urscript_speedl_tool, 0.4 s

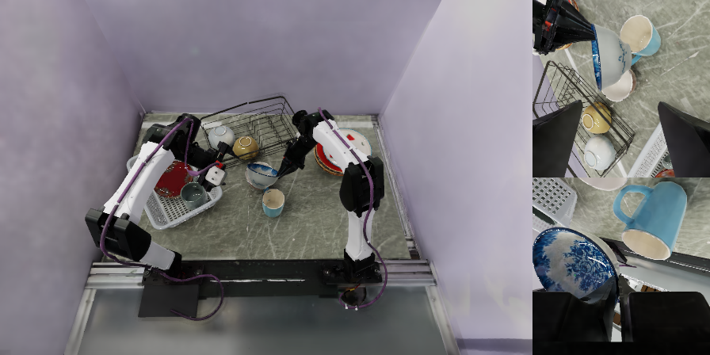R 56 787 480, -54 82 -20, 81 44 -39, 6. L -106 697 439, 79 61 -6, -45 51 -74, 91. Camera 969, 1 86 51, 100 -1 0

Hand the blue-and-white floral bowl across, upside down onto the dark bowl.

speedl(in_tool([-0.027, 0.005, 0.022, 0.12, -0.11, 0.11]), a=5) # right
rq_move(255) # right
speedl(in_tool([0.000, 0.000, 0.000, 0.00, 0.00, 0.00]), a=5) # left
rq_move(1) # left
